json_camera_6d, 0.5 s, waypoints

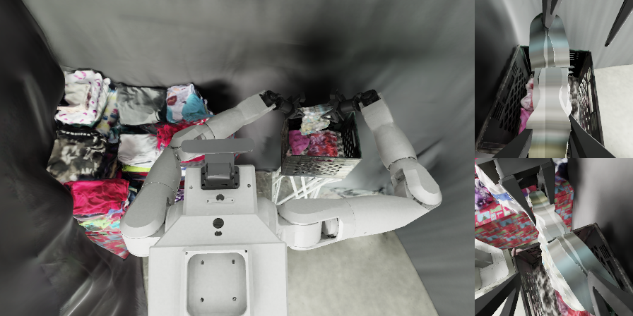R 417 -221 1272, -65 8 75, 40 -81 43, 68. L 319 -221 1323, 86 22 47, 3 88 -47, 29. Camera 1525, 0 -47 -88
{"right": {"position": [0.417, -0.221, 1.272], "rotation": [-0.644, -0.582, -0.496, 0.396, -0.809, 0.434], "gripper": 0.068}, "left": {"position": [0.319, -0.221, 1.323], "rotation": [0.517, -0.416, -0.748, 0.034, 0.883, -0.468], "gripper": 0.029}}

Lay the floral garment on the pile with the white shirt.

{"right": {"position": [0.446, -0.225, 1.236], "rotation": [-0.648, -0.579, -0.495, 0.389, -0.810, 0.439], "gripper": 0.070}, "left": {"position": [0.280, -0.235, 1.293], "rotation": [0.510, -0.438, -0.741, 0.079, 0.881, -0.467], "gripper": 0.000}}
